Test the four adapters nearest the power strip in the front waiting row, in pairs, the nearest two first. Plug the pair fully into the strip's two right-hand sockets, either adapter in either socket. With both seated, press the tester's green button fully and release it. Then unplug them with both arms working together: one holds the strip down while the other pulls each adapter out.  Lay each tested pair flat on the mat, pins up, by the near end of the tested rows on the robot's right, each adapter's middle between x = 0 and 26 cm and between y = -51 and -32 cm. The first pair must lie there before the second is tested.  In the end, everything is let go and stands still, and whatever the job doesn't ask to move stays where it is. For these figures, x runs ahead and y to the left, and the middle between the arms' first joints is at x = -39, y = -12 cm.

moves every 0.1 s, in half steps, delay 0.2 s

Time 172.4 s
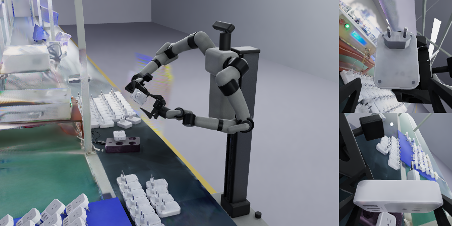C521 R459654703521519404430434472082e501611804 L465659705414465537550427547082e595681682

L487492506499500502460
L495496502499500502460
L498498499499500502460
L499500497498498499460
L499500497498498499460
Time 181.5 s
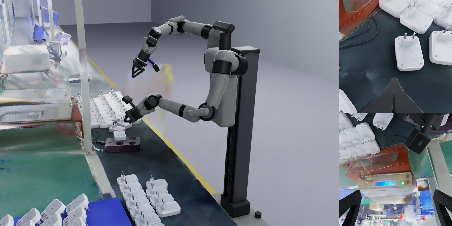C521 R449631722449586495510500401089e514574804 L437693713433560544554498584000e547659661

R493562463 L519490428505512508500
R493568461 L518490424505512508500
R498550471 L513494449502508505500
R496546471 L514496452502508505500
R489554466 L516490448507512509500
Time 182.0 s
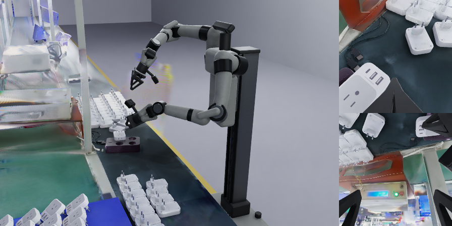C521 R448646714449586495511501401089e506580798 L441691695434553553562499579000e557655648

R493566461 L517490427505510508500
R499570459 L518500424504508506500
R494566459 L522506431507510505500
R493568457 L523506429507510505500
R498550471 L513504449503506503500
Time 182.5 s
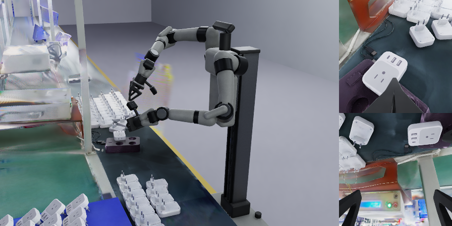C521 R446658706449586495510500401089e499588791 L445687681436545562570500572000e563652641

R499548470 L508514462501504503500
R494554466 L505522465503504503500
R494568459 L506532457504504501500
R503552469 L503522469
R499550470 L499518485
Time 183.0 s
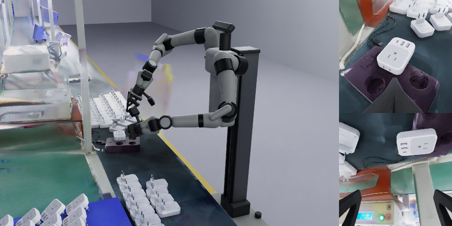C521 R443671698449586495510501401089e494597783 L448690669439542567574500568000e566650639

R494556466 L497518490
R496562464 L497524486
R503562469 L498514493
R500554478 L497504501
R499550485
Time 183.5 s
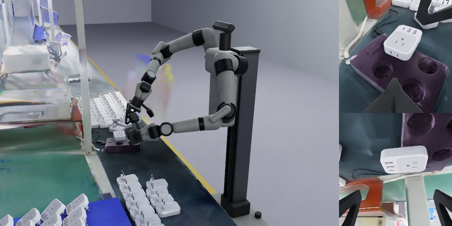C521 R442684691449586495510500401089e491606775 L448695664439542568574500567000e565651640

R502532490
R500526496
R499526497
R499528502
R502526501
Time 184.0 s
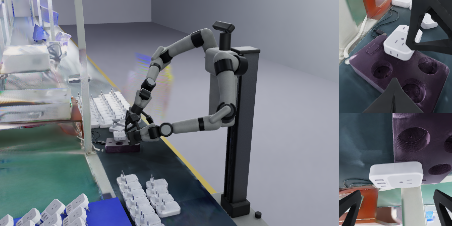C521 R442693688449586495511500401089e491612771 L448695664439541568574500567000e565652640

R501518498
R500514500
R500514500
R500514500
R500516500
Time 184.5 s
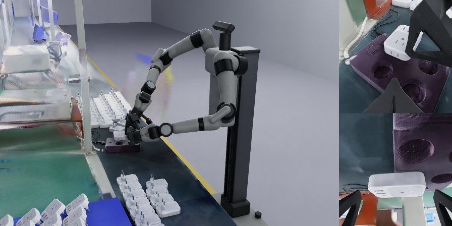C521 R442697688450586495511500401089e491614770 L447695664439541568574500567000e565652640

R503516499
R500512500
R500508500
R500504500
R500504500
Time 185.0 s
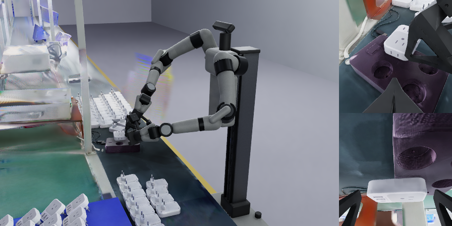C521 R442699688450586495510500401089e491615769 L447695664439541568574500567000e565652640

R500504500
R499504502
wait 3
R499502504501494498500 L496508505
R499502504500488496500 L492516510
R495502507502482494500 L486526520
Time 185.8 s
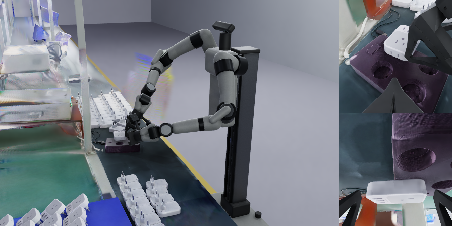C521 R442700688450587494511499401089e491616769 L447696664439541568574500567000e564652640

R488502510501482496500 L480532524
R484498509501490498500 L487522518
R480498501 L495516518
R475500493 L496516511
R474502490 L500522506
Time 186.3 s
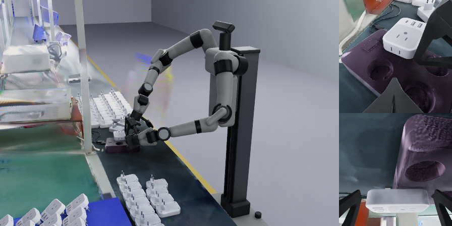C521 R442702690455589489522500403089e491615769 L444702667438541567574499568000e561655644

R478504491 L502516505
R482504495 L503514503
R484506498 L504512501
R487506499 L504514501
R487504499 L504514501
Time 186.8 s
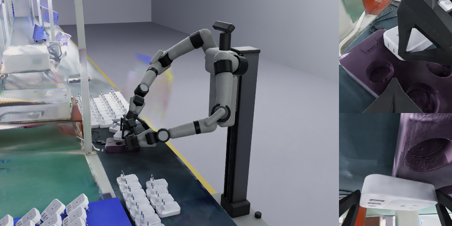C521 R436703687455588488523499403089e491616766 L443703668438540568574501567000e559655646

R490502498 L506516502
R489502500 L506516502
R491502501 L506516502
R491502501 L506516502
R493502502 L506516502
